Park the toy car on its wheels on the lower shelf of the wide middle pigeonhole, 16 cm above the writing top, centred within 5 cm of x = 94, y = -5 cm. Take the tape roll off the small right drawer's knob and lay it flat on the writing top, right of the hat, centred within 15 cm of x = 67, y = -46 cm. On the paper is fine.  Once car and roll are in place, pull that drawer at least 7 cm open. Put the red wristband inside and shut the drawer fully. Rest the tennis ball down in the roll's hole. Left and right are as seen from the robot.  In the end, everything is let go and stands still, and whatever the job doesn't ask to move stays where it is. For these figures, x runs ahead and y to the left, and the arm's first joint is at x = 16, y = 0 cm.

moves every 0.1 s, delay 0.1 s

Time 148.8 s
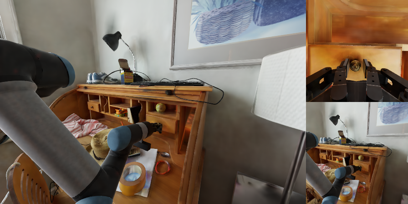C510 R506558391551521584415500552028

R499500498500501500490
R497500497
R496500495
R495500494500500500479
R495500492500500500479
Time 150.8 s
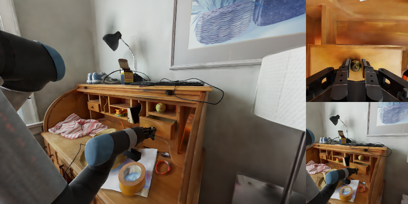C510 R497558376551521583415500553021

R486500480
R488500482
R491500487
R493500490
R495500494500500501515
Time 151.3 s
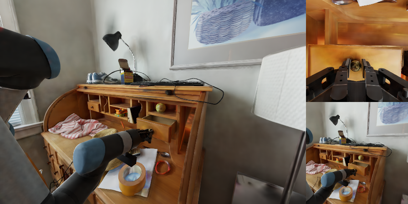C510 R494559370551521583415500553021

R496500496500500501515
R497500497500500501515
R498500498500500500515
R498499498500500500509
R499498498
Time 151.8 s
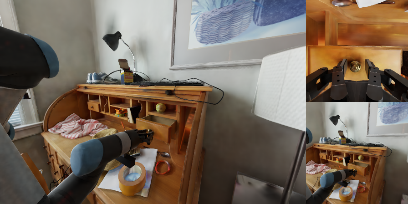C510 R493559370551521583415500553036

R499498498
R499498499
R500498499
R500498500
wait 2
R498500496
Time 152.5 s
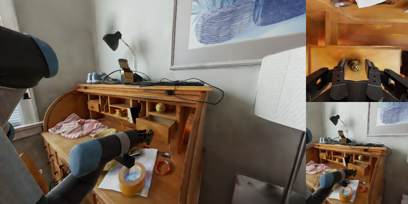C510 R492559369551521583415500553036

R496502493499500501500
R495503490
R494504488
R494504488
R494504490
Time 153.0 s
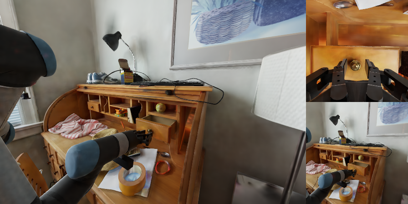C510 R491559367551522583415500553036

R495505491498500501500
R496505492497500502500
R497506492496500503500
R498506492496500503500
R499506493496500503500
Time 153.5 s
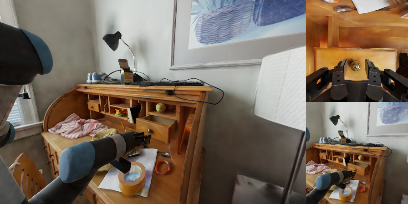C510 R490560364551524583415500552036

R499506493496500503500
R499506494497500502500
R499506494497500502500
R499505495497500502500
R499505495498500502500
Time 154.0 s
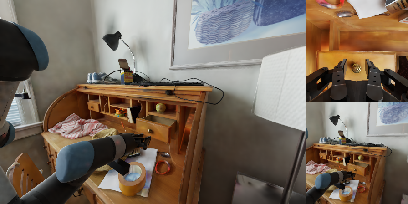C510 R489561362550528582415500552036

R499504496
R499504496498500502500
R500504496
R500504496498500502500
R500504496
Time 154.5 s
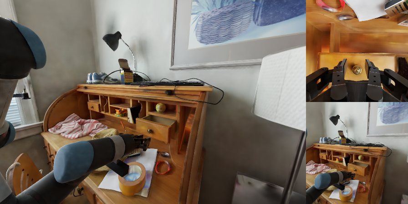C510 R489562361550530581415500552036

R499504496498500502500
R499504496498500501500
R499504496497501501500
R499504497497501501500
R500504497
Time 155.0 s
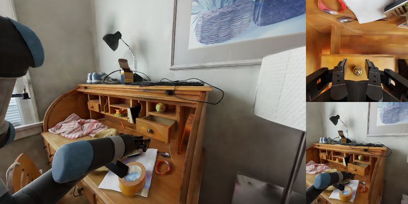C510 R489563360549533581415500552036

R500503498
R500503499
R500502499
R500502500
hold
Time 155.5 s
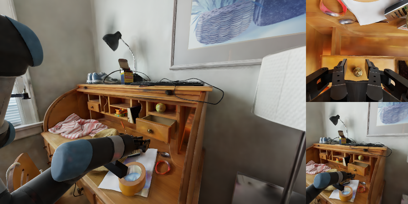C510 R489564359550534580415500553036

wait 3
R503503499500500501500
R512510497497500503500
R524520494493501505500
R537532491488502508500
R546543488483502511500
R551552486478501513500
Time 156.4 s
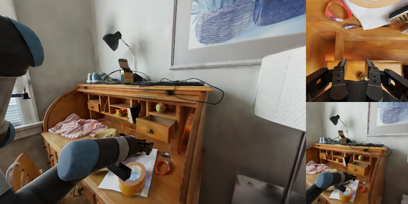C510 R494567358549540577416500554036

R550557484475499515500
R546559483473497516500
R538556484473495517500
R529550485475494516500
R521541488479494514500
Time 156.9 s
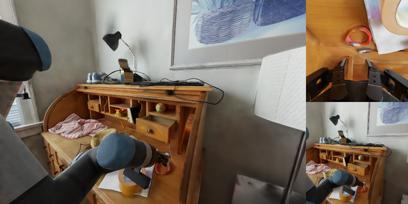C510 R508583353541565564415501553036

R513531491484495511500
R508521495490496507500
R504513498494497504500
R502508500497498502500
R501506501
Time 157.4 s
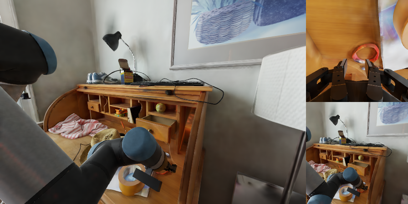C510 R512591350531578554413500549036

R500504501
R500504502
R500503502
R500503501
hold
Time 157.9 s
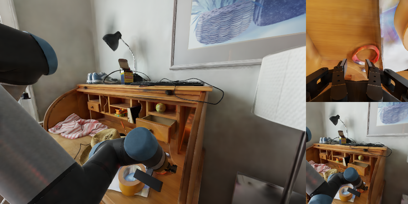C510 R512592350530579554413500549036

hold
hold
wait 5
R503502504499502501500
R506506507498503501500
R509510511497504502500
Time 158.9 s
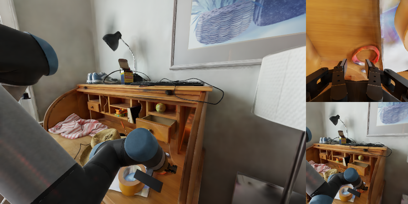C510 R513592350530579554413500549036

R511513513497504502500
R513515514497504502500
R513516514497504502500
R512517514497504502500
R511518514498503501500
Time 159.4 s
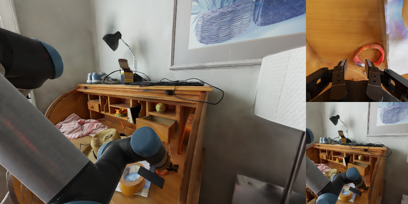C510 R515595353531581551415500552036

R508515511
R506514509
R505512508
R504510506
R503508504
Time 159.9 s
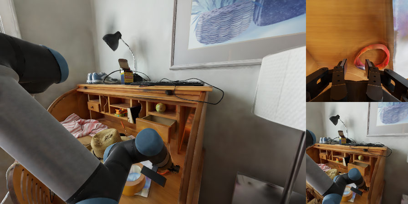C510 R518600357531582549416500554036

R502506503499500501492
R501504502499500501492
R500503501499500501492
R500502501
hold
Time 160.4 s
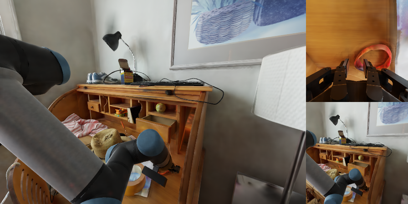C510 R519601358531582548416500554029

hold
hold
hold
hold
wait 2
R500500500501500499472
